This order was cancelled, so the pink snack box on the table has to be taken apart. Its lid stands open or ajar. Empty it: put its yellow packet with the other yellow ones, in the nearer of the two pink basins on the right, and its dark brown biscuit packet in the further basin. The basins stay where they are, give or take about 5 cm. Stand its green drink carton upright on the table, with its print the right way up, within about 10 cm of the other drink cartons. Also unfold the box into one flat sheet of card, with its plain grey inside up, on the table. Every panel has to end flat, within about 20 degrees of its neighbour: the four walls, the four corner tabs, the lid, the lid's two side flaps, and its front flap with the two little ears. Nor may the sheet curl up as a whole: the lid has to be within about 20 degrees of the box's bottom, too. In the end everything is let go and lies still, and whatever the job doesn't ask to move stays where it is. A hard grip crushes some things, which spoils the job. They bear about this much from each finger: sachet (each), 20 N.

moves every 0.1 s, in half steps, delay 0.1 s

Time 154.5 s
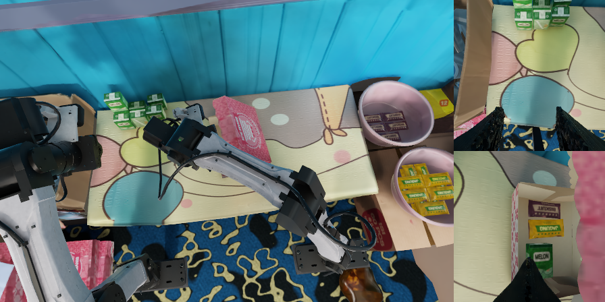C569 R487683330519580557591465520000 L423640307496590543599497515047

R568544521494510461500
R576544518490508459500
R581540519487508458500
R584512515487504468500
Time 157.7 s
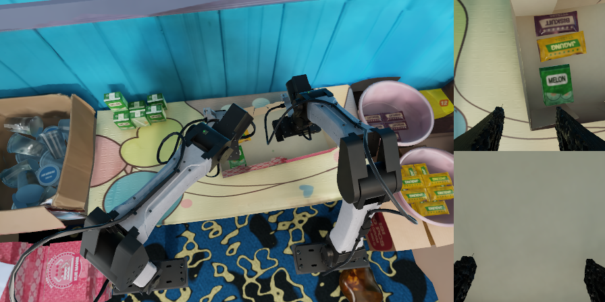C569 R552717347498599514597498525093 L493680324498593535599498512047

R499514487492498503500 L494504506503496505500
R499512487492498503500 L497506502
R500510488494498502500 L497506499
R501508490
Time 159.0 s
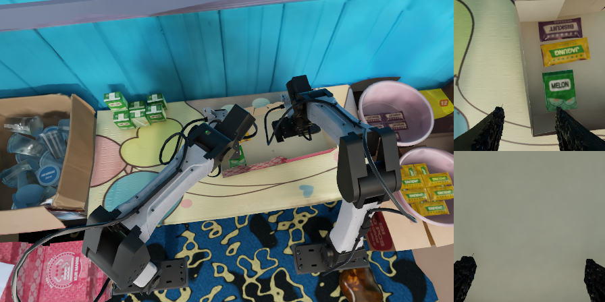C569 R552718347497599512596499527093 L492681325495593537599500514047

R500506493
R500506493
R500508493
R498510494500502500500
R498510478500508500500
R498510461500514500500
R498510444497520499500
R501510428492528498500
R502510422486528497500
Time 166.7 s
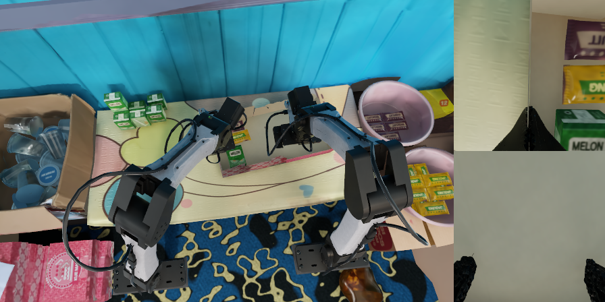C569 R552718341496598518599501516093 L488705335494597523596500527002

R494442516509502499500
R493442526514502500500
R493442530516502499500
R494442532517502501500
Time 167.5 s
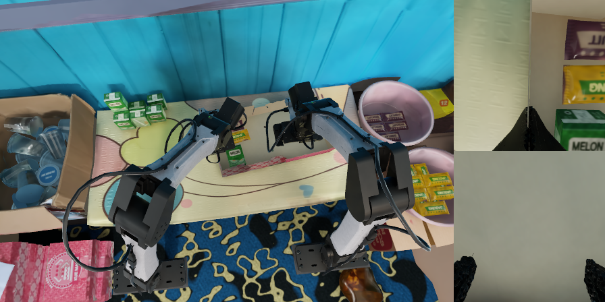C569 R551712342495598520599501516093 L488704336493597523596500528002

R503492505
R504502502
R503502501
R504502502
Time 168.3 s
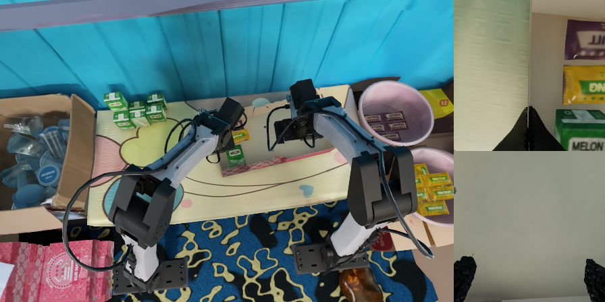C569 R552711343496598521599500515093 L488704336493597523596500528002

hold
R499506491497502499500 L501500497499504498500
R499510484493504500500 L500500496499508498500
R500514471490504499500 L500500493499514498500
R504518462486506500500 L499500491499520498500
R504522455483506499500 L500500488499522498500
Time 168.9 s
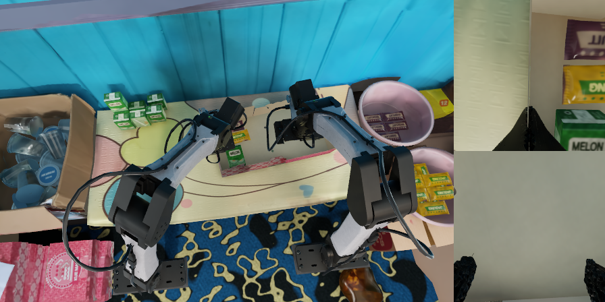C569 R551711342497598520599500514093 L488704335493597523597501525002

R506526446480508499500 L499500487499524498500
R504530447482506497500 L501498490498522497500
R505536449482504497500 L501500490500522496500
R505536459487502499500 L503500493500516496500
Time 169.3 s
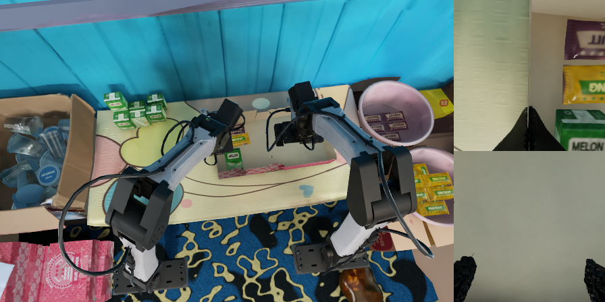C569 R551713338498599516599500510093 L487704334495597523599502516002

R504536466487502499500 L503500493500512496500
R503538472490500499500 L506500494500510496500
R503538479493500500500 L506502494500508496500
R503542479493500500500 L504502495500506496500
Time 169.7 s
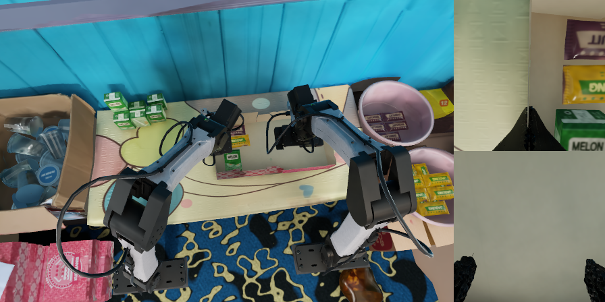C569 R552714336499599513600500510093 L487704334496597524599501513002

R501544480493500500500 L504500495500504496500
R501540483493500500500 L503500498500502496514
R501538483493500500500 L503500498499502498507
R501536483493500500500
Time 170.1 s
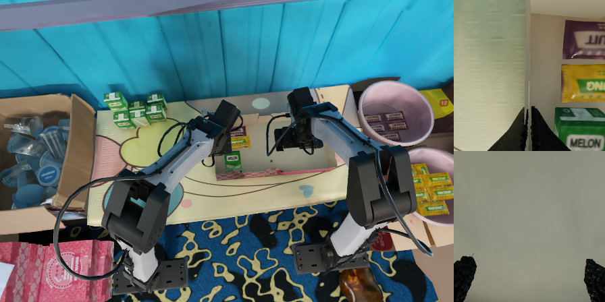C569 R552715336498599514600500510093 L488704334498597524599499511012

R501536480493500500500 L499506498
R501536480490500499500 L499506498
R501534480490500499500 L499506498
R502528484493500500500 L499506498
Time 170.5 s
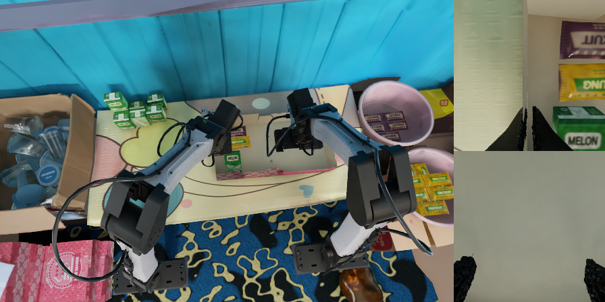C569 R552718335499599512600500510093 L488703334498597524599499511008

R500518488 L499506498
R498510494 L497506499
R498508494 L499506498
R498508494 L499506498
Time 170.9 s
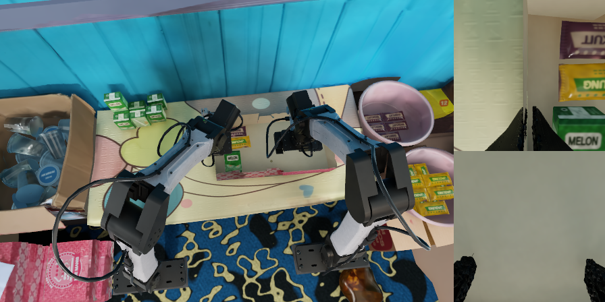C569 R552718334499599512600500510093 L488703334498597524599499511008

R498508494 L499506498
R498508494 L499506498498498501522
R498508494 L497506499498498501522
R498508494 L499504498498498501513
R498508494 L499504498
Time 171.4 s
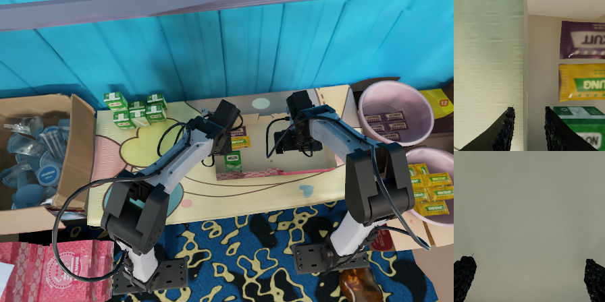C569 R552718334499599512600500510093 L488703334498597524599499511029

R500508493 L499506498
R498508494 L497504499
R498508494 L499504498498500501517
R498508494 L499504498498500501517
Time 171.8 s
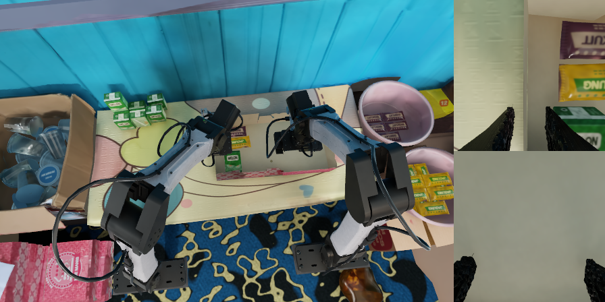C569 R552718334499599512600500510093 L488703334498597524599499511037

R498508494 L499504498498500501509
R498508494
R498508494
R500508493
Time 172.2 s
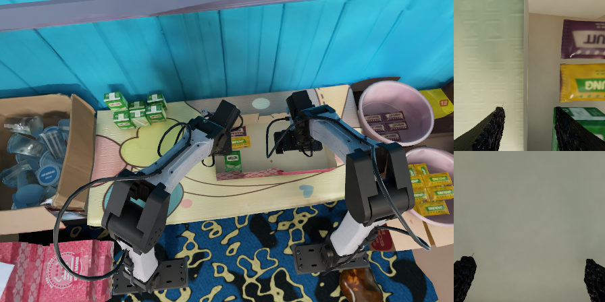C569 R552718334499599512600500510093 L488704334498597523599499511046

R500508493
R498508494
R498508494
R498508494
R498508494
R498508494
R498508494
R498508494
R500508493
R498508494
R498508494
R498508494
R498508494
R501508497 L493490500
R501510502500500500500 L485482495
R501510502 L468476494
R501510502 L453472494
R501510502 L433480496499502498500
R501510502 L423492495
R501510502 L431512492496506498500
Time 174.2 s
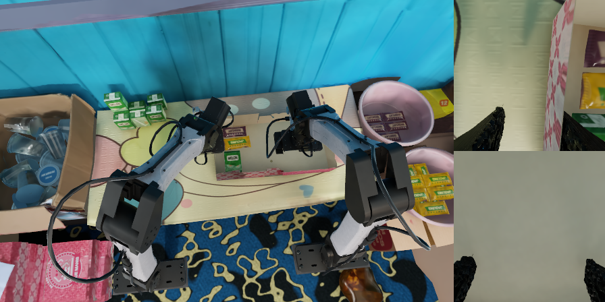C569 R552718334499599512600500510093 L479704335496598522599500515046

R500510500 L442528492496508498500
R500510500 L467536493500508496500
R500510500 L483540496504510495500
R501510502 L497534499506508494500
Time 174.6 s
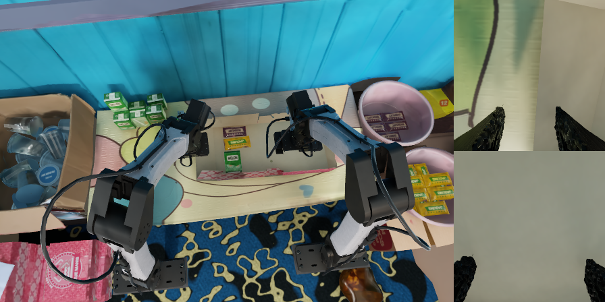C569 R552718334499599512600500510093 L470711332496598518599502515046

R501510502 L502528503506508494500
R500510500 L506502506504506495500
R501510502 L505484504502506496500
R501510502 L513466509502506496500
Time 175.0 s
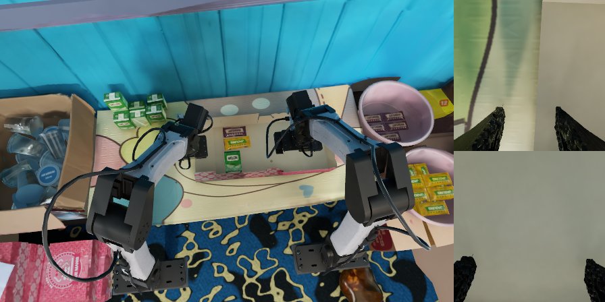C569 R552718334499599512600500510093 L470712333496598519599501514046

R501510502 L522450516502506496500
R500510500 L552440540507504496500
R500510500 L572444553508504497500
R501510502 L574464564509504499500
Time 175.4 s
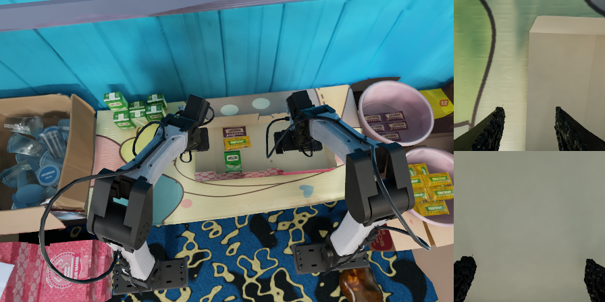C569 R552718334499599512600500510093 L475703341499597525599498513046

R501510502 L558482568509502503500
R500510500 L520498575513498506500
R500510500 L501504587520496506500
R501510502 L490522587526496507500
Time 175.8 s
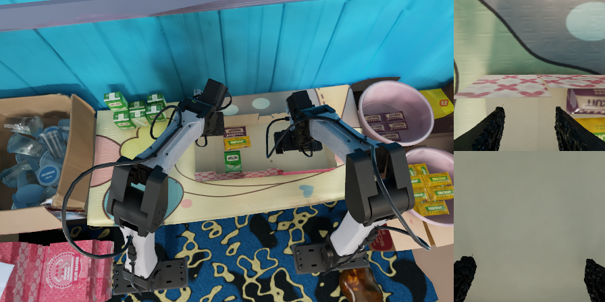C569 R552718334499599512600500510093 L483702351499596529599498511046

R501510502 L489532597535498506500
R501510502 L489540586534500504500
R501510502 L493544574531502504500
R500510500 L494542549523502502500
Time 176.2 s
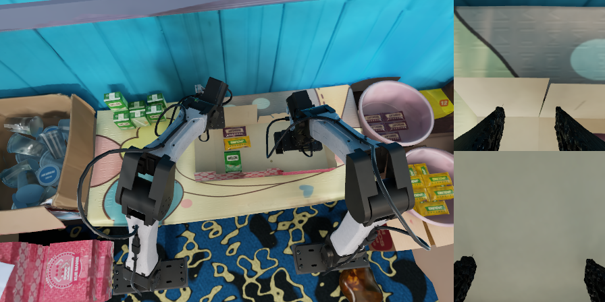C569 R552718334499599512600500510093 L482709361497592540599498512046

R500510500 L496540534517502504500
R500510500 L495526522511502502500
R501510502 L495514518509502503500
R501510502 L493498512507502503500
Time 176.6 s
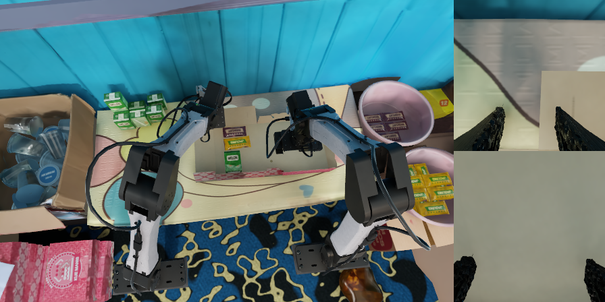C569 R552718334499599512600500510093 L483712364497590544599497512046

R500510500 L493486507505502504500
R500510500 L492468498502502503500
R501510502 L491448489499500503500
R501510502 L490434459492502503500
R501510502 L491420430487502501500
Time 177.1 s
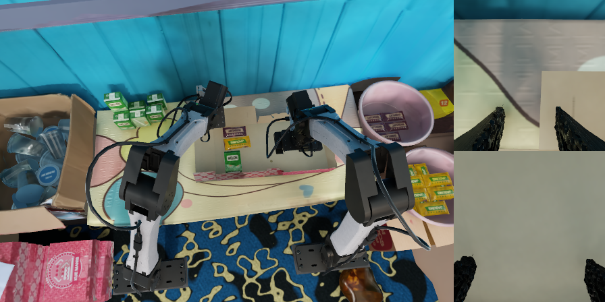C569 R552718334499599512600500510093 L482712362496591541599499512046

R500510500 L495402392479500497500
R500510500 L495396363472500494500
R501510502 L509422340460500493500
R501510502 L518450329448502493500
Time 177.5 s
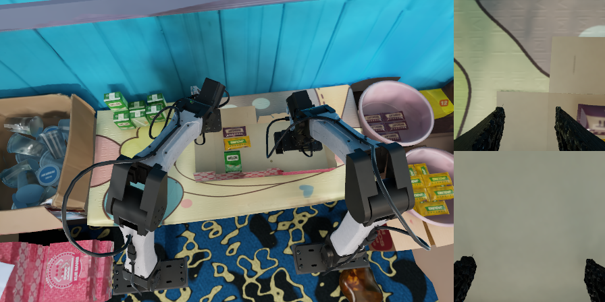C569 R552718334499599512600500510093 L480697349496595532599500512046

R501510502 L520480342446500494500
R501510502 L518492358446500494500
R500510500 L514488391461498494500
R500510500 L509480418472498494500
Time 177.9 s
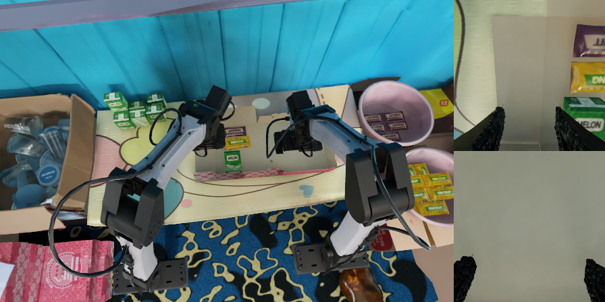C569 R552718334499599512600500510093 L483698331497600509599502512046

R500510500 L509476447484498494500
R501510502 L508476464491500494500
R501510502 L505474475496500493500
R501510502 L506474480498500494500
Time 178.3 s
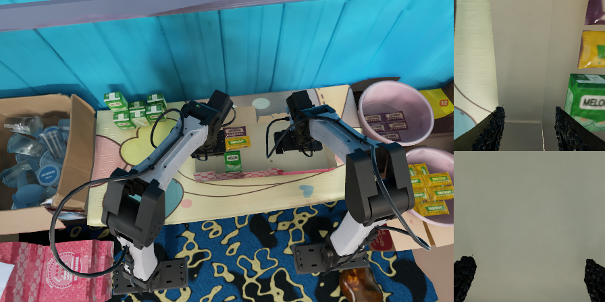C569 R552718334499599512600500510093 L483698327497600502599503513046

R501510502 L507474481498500494500
R500510500 L506474484
R500510500 L505476485
R501510502 L503484491
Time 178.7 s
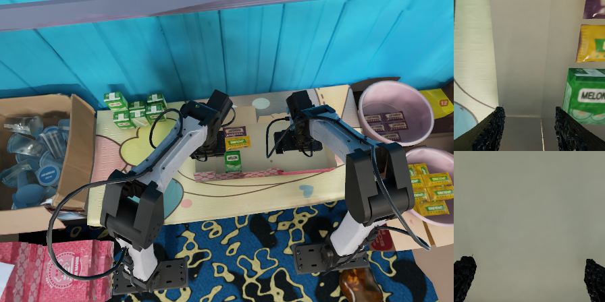C569 R552718334499599512600500510093 L484696325499600502599501513046

R501510502 L503494493
R500510500
R501510502 L500504500
R501510502 L498504501
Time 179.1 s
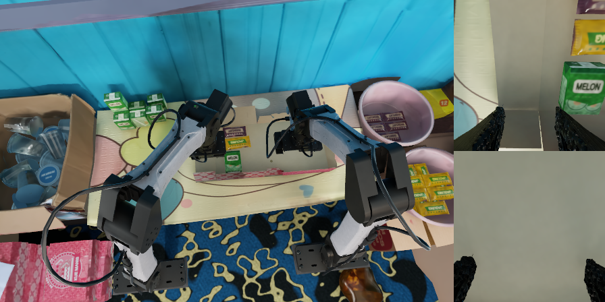C569 R552718334499599512600500510093 L484694324500600502599500513046

R500510500 L498504501
R500510500 L498504501
R501510502 L498504501
R500510500 L498504501
R500510500 L498504501
R500510500 L498504501
R501510502 L498504501
R501510502 L501510490
R500510500 L503518479
R500510500 L507534452
R501510502 L517538437501500497500
R501510502 L524526430507500496500
R500510500 L528514432510498494500
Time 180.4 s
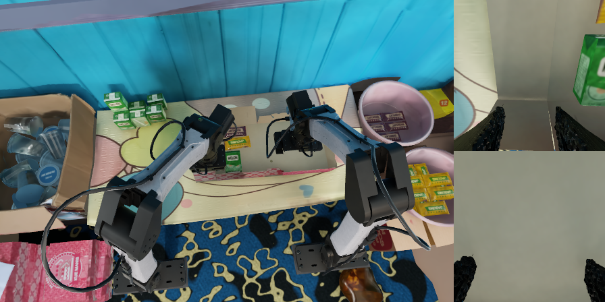C569 R552718334499599512600500510093 L484702313497600495599504511046

R500510500 L527520438512498492526
R500510500 L526530441510496494526
R501510502 L522544460508494495522
R500510500 L521552477508494495509
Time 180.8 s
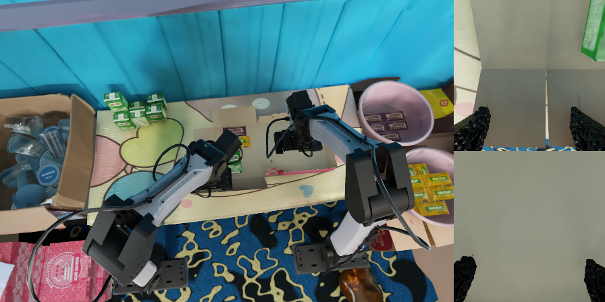C569 R552718334499599512600500510093 L487707300497600497599503510075

R501496502 L517546496507494493505
R500480500 L516538506507496493500
R509458503503500501493 L515532512507498493500
R516436506506500501493 L511532510507498496500
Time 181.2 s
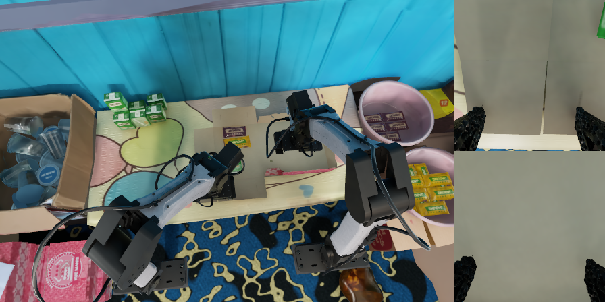C569 R553718334500599512600499510091 L488712299499600499599501512079

R547414515514500503460 L509528506
R572390523524498504460 L508522505
R589382531529496505460 L507518503
R584390527528494503460 L503518501
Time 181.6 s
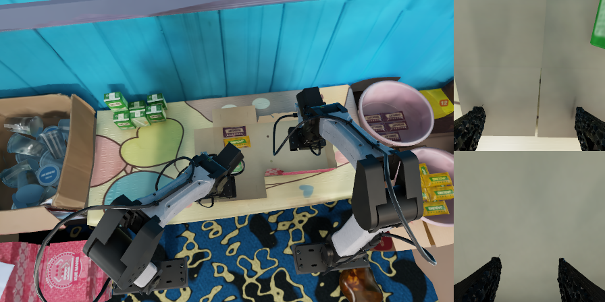C569 R562709337499598519600499506040 L489713299501600501599499513080

R559416517520490501460 L502518499
R536434512514488503478 L502516499
R515446512512488504500 L500512500
R505448511512490504500 L498512497
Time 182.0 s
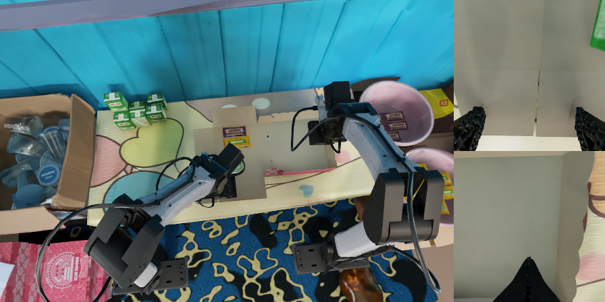C569 R570705338500597523600498507000 L489714299501600501599499513080

R499448513512492504500 L498510497
R499450513512494504500 L498510497
R499450513510496505500 L498510497
R499450513510496505500 L498510497
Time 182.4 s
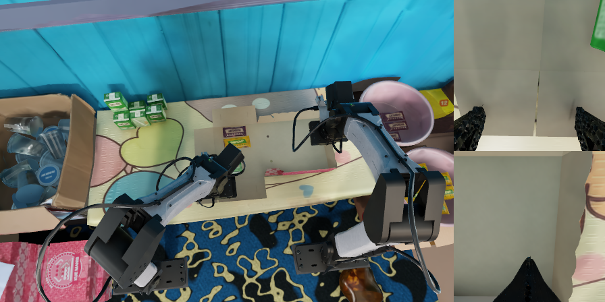C569 R570704338499597524600498509000 L489714299501600501599499513080

R500456512510496505500 L498510497
R502474506507498503500 L498510497
R500494500 L498510497
R499504498 L498510497
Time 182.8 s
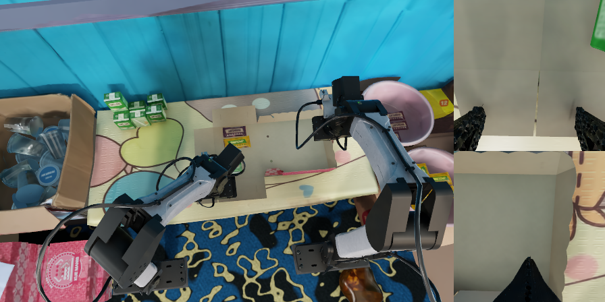C569 R570698339497596528599500511000 L489714299501600501599499513080

L498510497
L498510497
L498510497
L498510497
L498510497
L498510497
L498510497
L498510497
L498510497
R503514505494500499500 L499510498
R505524511492500498500 L500508500500500500500
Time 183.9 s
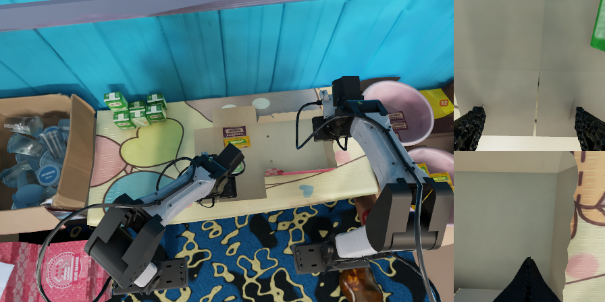C569 R570698339497596528599500511000 L489714299501600501599499513080

R512552526486502497500 L500508500
R520574535480502499500 L500508500
R528576537482502497500 L500508500
R532564534484502498500 L500508500
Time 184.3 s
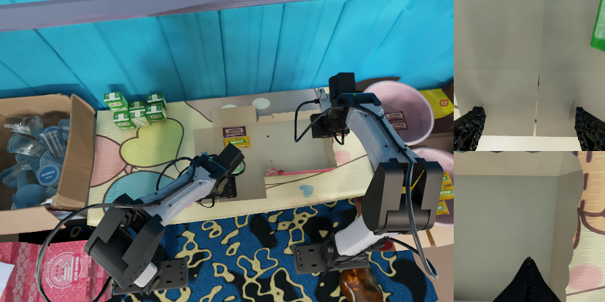C569 R572707344498598519600501509000 L489714299501600501599499513080

R548542524493500497500 L500508500
R563528521 L500508500
R564536511 L500508500
R554548510 L500508500
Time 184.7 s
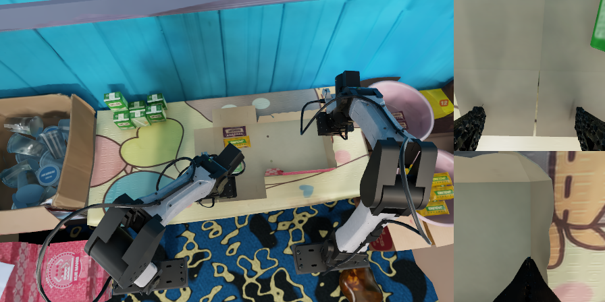C569 R581712346498599515600501507000 L489714299501600501599499513080

R533550510502494499500 L500508500
R517550508502494499500 L500508500
R507524503 L500508500
R502502496 L500508500
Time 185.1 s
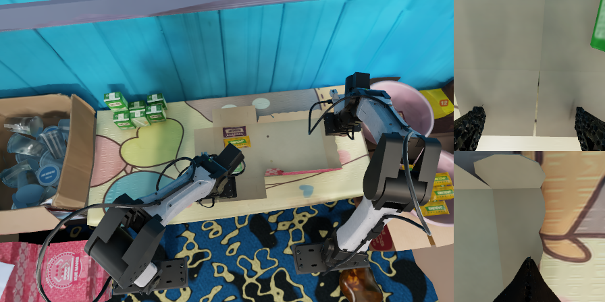C569 R585715349499599517600500508000 L489714299501600501599499513080

R497478502 L500508500
R494456513503498501500 L500508500
R493454523 L500508500
R489468519503498501500 L500508500
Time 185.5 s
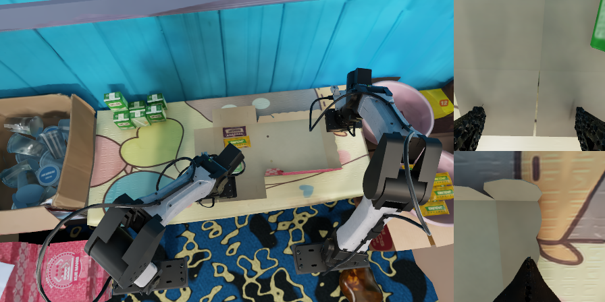C569 R585709353499598521600499509000 L489714299501600501599499513080

R489486502 L500508500
R491500494 L500508500
R492506488 L500508500
R492506491 L500508500
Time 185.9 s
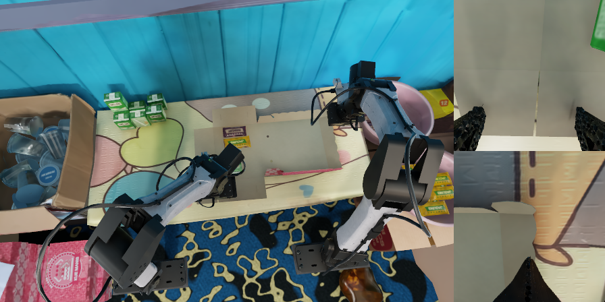C569 R585708354499598521600499509000 L489714299501600501599499513080

R491506494 L500508500
R491506494 L500508500
R492504495 L500508500
R493504497 L500508500
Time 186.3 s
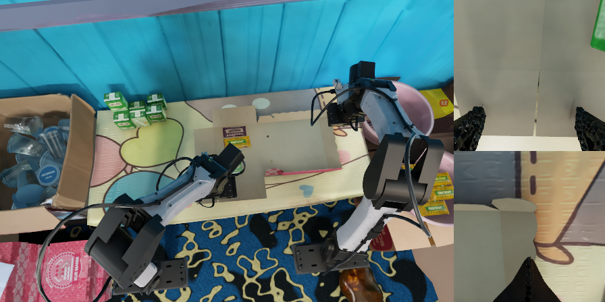C569 R585708353499598520600499509000 L489714299501600501599499513080

R495504496 L500508500
R496504498 L500508500
R499504498 L500508500
R499504498 L500508500
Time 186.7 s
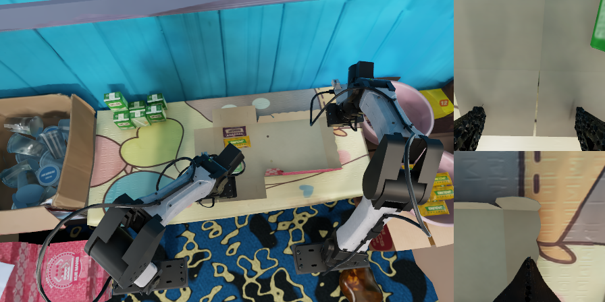C569 R584708353499598520600500509000 L489714299501600501599499513080

R499504498 L500508500
L500508500
L500508500
L500508500
L500508500
L500508500
L500508500
L500508500
L500508500
R497512509503500501500 L500508500
R492522517 L500508500
R486534537506500501500 L500508500
R485540557510500501500 L500508500
R489528569512500500500 L500508500
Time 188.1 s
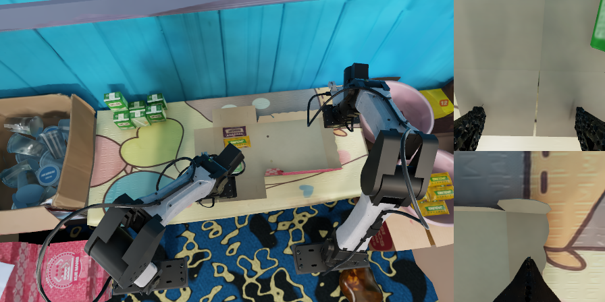C569 R582714354498599516600501510000 L489714299501600501599499513080

R496510576514502500500 L500508500
R502498573516502499500 L500508500
R502498563516502499500 L500508500
R500502552512500500500 L500508500
